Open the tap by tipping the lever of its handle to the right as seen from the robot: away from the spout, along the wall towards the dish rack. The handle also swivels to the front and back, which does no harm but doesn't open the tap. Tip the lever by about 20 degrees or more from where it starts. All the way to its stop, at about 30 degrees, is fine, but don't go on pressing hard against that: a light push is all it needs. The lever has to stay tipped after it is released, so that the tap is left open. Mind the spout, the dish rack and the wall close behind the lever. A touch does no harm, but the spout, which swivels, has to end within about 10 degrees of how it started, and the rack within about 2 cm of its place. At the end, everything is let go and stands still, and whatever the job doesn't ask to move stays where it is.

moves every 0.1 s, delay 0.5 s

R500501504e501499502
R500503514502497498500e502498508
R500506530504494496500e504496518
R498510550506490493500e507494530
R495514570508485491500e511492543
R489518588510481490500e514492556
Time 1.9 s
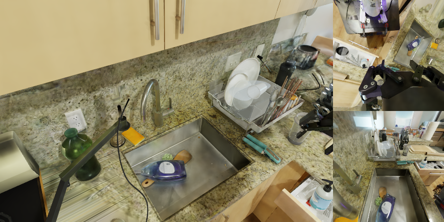C541 R616633359473596506417474549089e580565248

R481523604512476490500e517494568
R471528615514473490500e518498577
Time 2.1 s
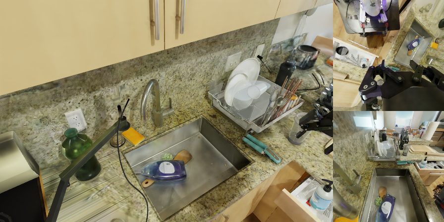C541 R616633360474596507417474549089e580565249

R458534624516470491500e518503584
R444538628518469493500e517509589
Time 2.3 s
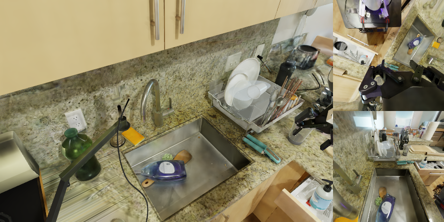C541 R616634364476597508415475546089e580565250

R457528593513477497500e513509567
R447530592514476498500e513515568
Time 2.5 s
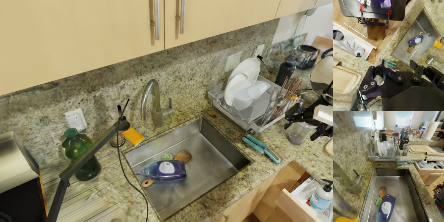C541 R614638378483598513409479535089e581563258

R436530595518474499500e511521570
R415534604522471499500e510529577
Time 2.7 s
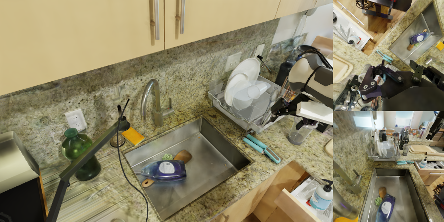C541 R609642394487597518404483521089e583563268

R431527578516479501500e507524560
R424530576517480502500e507531563
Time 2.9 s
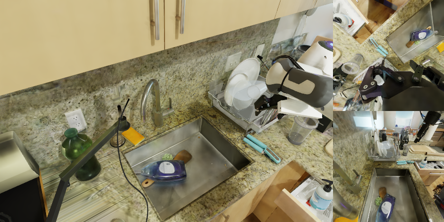C541 R601648411488596525401486505089e585563279

R420528574520480503500e506536563
R408527575523479505500e504544566
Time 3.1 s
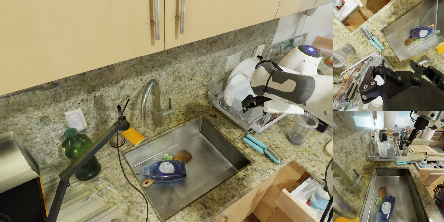C541 R593653423487595530401488493089e587565289

R402528570524481507500e502550567
R407526563523484508500e500554564
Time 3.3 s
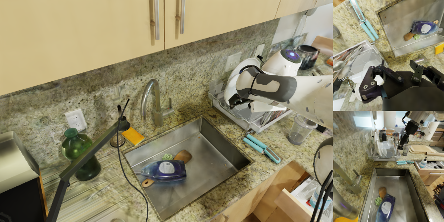C541 R581658436483591537403491479089e588568298

R419522555522488508500e499554557
R433517547520492508500e498553549
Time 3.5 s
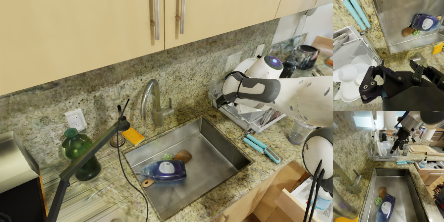C541 R570663446479588543405492469089e588572306

R446512540518496508500e497548541
R459508533515498507500e497542533
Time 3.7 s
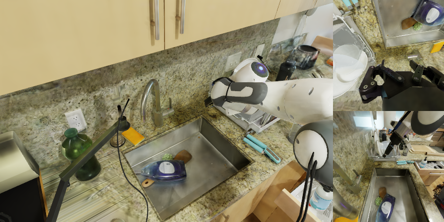C541 R556667455472582550409494458089e589577314

R470505526512499505500e497534525
R482501520509500503500e497525517
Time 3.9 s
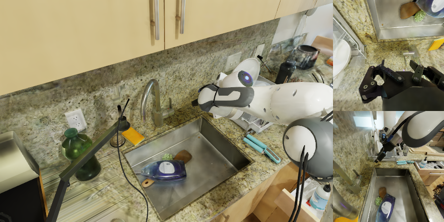C541 R541672462465575556413496450089e589584323

R491498515506500502500e497516510
R496495512504500500500
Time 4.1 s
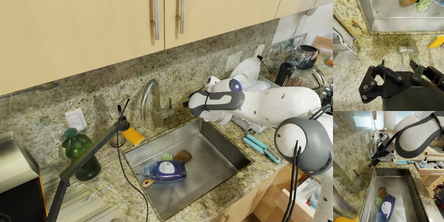C541 R530675467459568561416498446089e588591329

R498494509
R498494508
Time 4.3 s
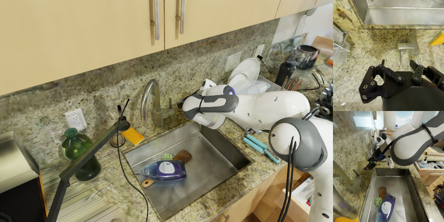C541 R524677471457563565416498445089e588596334

R497496506
R498498505
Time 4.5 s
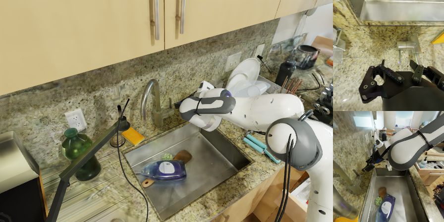C541 R521679473455560567416498446089e588599336

R499500504
R501501503
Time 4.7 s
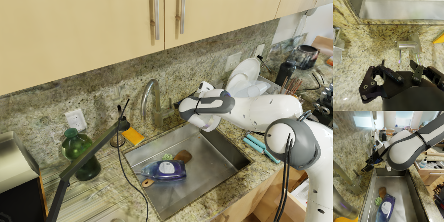C541 R521679473455559567416499446089e588601337

R502501501
hold
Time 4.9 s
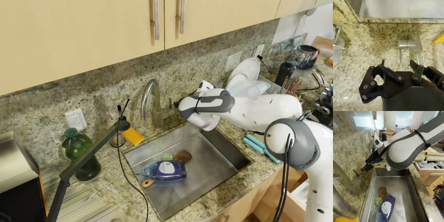C541 R521678474455558568416499445089e588601337

hold
hold
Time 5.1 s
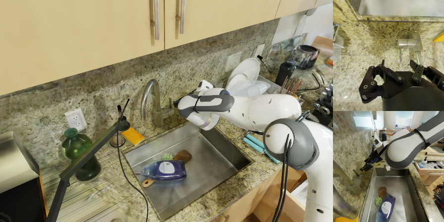C541 R520677475455558568416499445089e587601337

hold
hold
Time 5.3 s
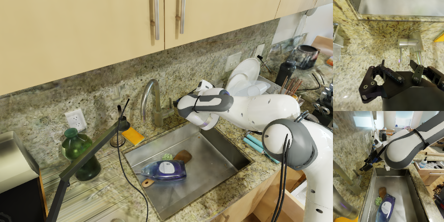C541 R520677475455557568416500445089e587601337

R494505506
R489511513
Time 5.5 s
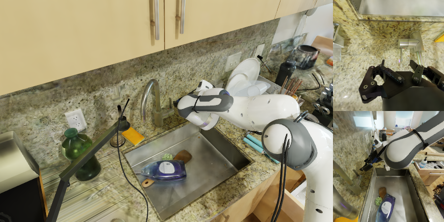C541 R520677475455557569416500445089e586601337

R482518522
R477523528
R477525532
R480525533498500503500
R487518527498500503500
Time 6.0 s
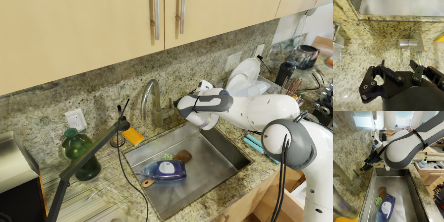C541 R520678476456557569416501445089e586602338

R497513525498501503500
R504509524498501503500
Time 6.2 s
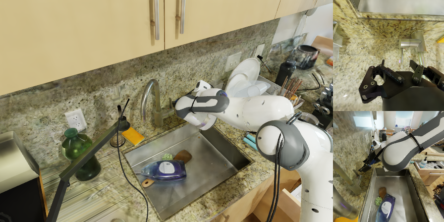C541 R518680478456557569416502445089e583604339

R510506521
R513504518
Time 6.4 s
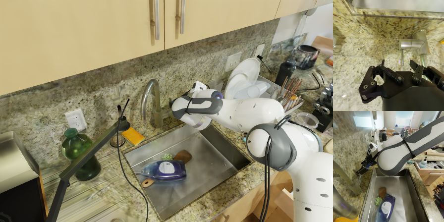C541 R515682481456558569417503445089e580608341

R513504514
R511504510
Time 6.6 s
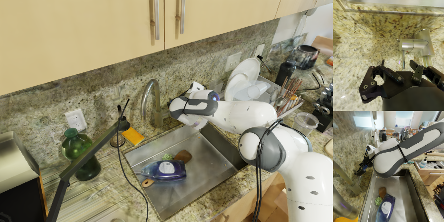C541 R512686485456557569417502445089e576614343

R513502510
R515502511
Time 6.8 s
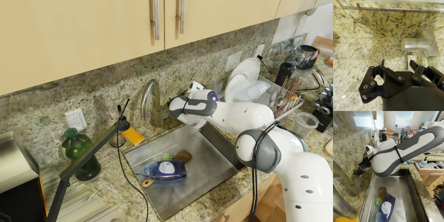C541 R513687488456557569417502445089e575617344

R517501511
R519501512
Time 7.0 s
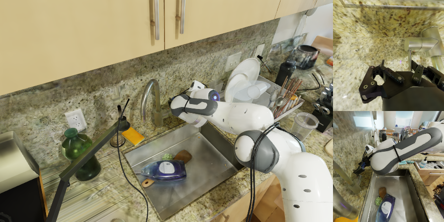C541 R514687490455557569416501445089e575619345

R519501511
R518500509
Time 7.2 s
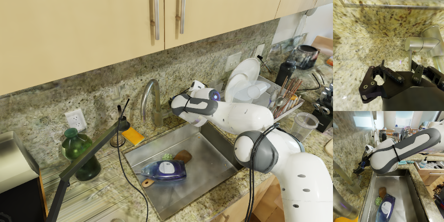C541 R514688491455557569416500445089e575620345

R516500508
R514500507
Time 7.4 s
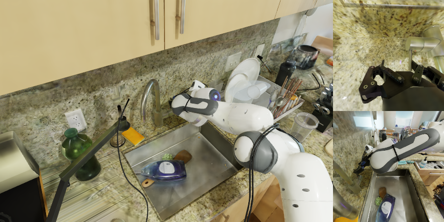C541 R515688491455557569416500445089e575621345

R513500506
R513501505
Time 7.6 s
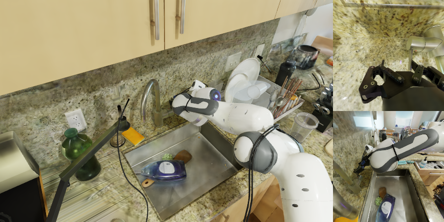C541 R515688492455557568416500445089e576621346

R512501504
R509501503
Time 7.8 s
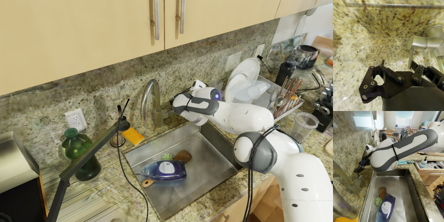C541 R516688493455557569416499445089e576622346

R503500501
hold
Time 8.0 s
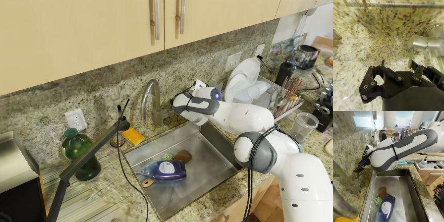C541 R516688493455557569416500445089e576622346

R495501498
R494501498
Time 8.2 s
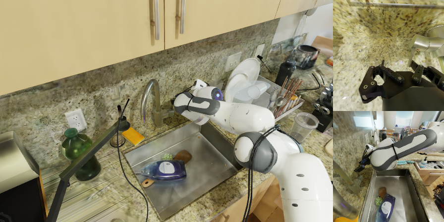C541 R518688494455557569417501445089e577622346

R494501498
R495501498
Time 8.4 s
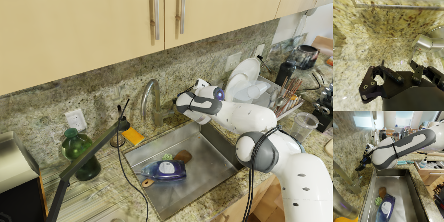C541 R520688494455557569416501445089e578623346

R495500498
R497500498
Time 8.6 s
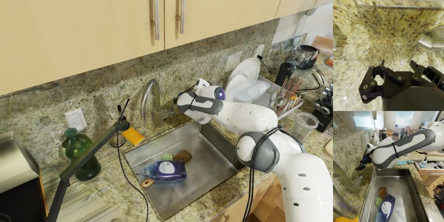C541 R521688495455557569416500445089e578623346

R498500499
hold
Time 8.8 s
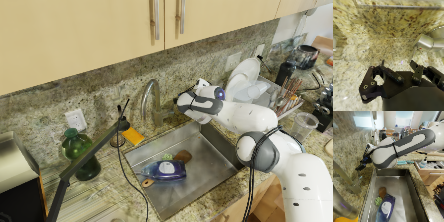C541 R521688495455557569416500445089e578623346

hold
hold
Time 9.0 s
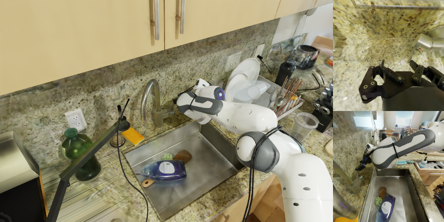C541 R520688495455557568416499445089e578623346

hold
hold
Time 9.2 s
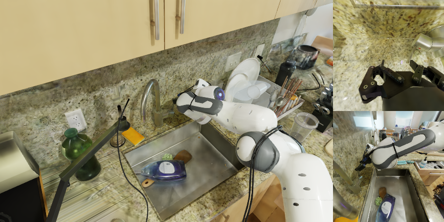C541 R520688494455557568416499445089e578623346

hold
R504491489
R508481479
R513464469
R518449460
R521442458
R521442457
R516462463498499498500
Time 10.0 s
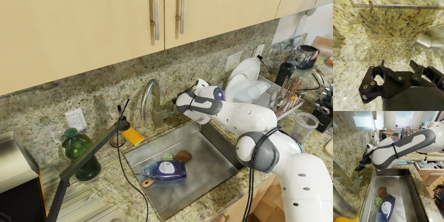C541 R519687494455557568416499445089e578622346

R509482470497499498500
R505498476497499498500
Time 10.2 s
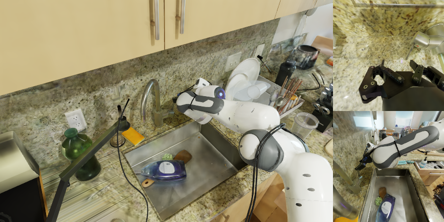C541 R520683492455556569416499446089e580618345

R502505482497499499500
R502504486
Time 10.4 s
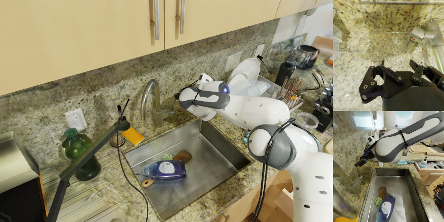C541 R523674490454555570416499446089e583610342

R503501488
R502497490
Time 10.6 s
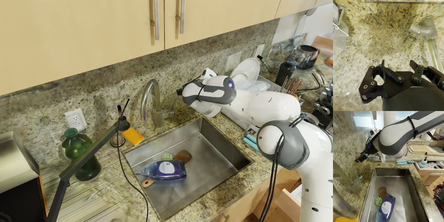C541 R525666487455555570416500446089e585604339

R501496493
R500497496
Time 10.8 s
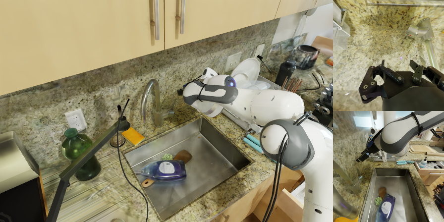C541 R525666484455556570416500445089e586601337

R499499498
hold
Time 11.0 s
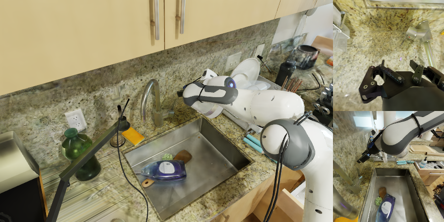C541 R525667484455557569416500445089e586601337

R500501502
R500501503
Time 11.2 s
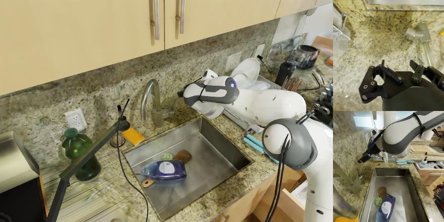C541 R526667482455557568416499446089e587600337

R500500503
R500500503
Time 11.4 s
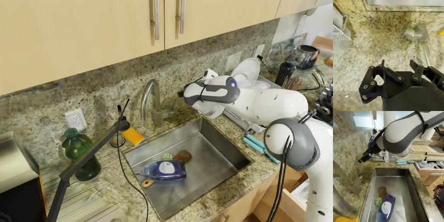C541 R526666481455558568416499446089e587599336

R499500503
R499500503
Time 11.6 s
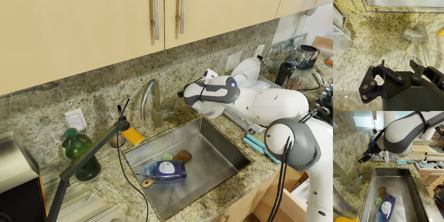C541 R526666481455558568416499445089e587598335

R499500503
R499500503
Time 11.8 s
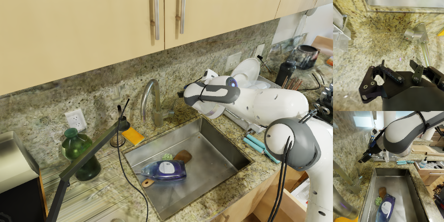C541 R526666481455558568416500445089e587598335

R499500503
R499500503
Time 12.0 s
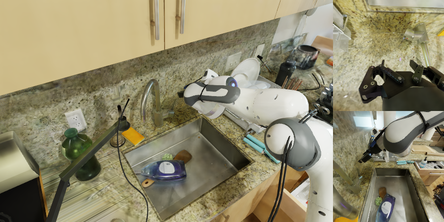C541 R526666481455558568417500445089e587598335

R499500503
R499500503
R499500503
R499500502
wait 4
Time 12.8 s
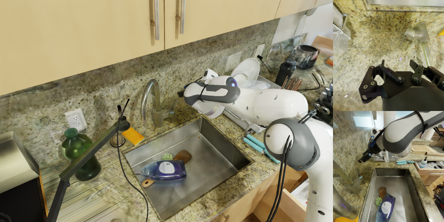C541 R526666481455557568416499445089e587599336

done
